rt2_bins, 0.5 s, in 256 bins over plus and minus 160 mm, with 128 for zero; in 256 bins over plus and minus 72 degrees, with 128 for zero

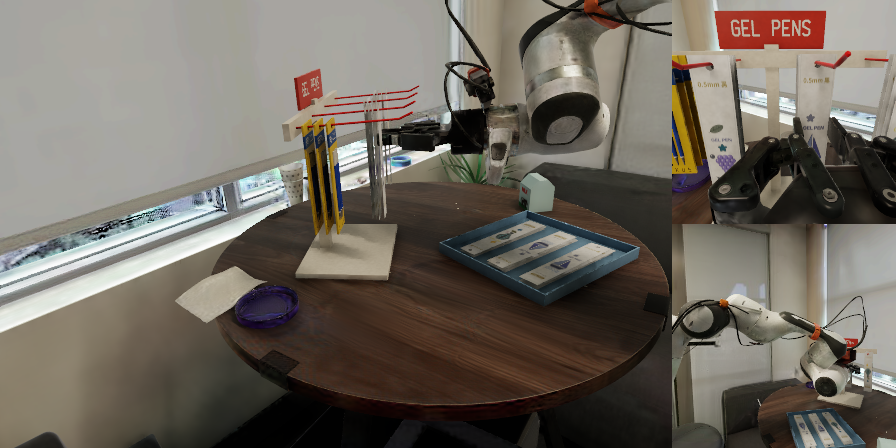R 803 15 207, 84 54 -1, 54 -84 0, 32. Camera 302 626 386, 67 -63 -39, -71 -70 -9

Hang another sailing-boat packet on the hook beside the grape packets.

0 128 128 128 128 128 128 255
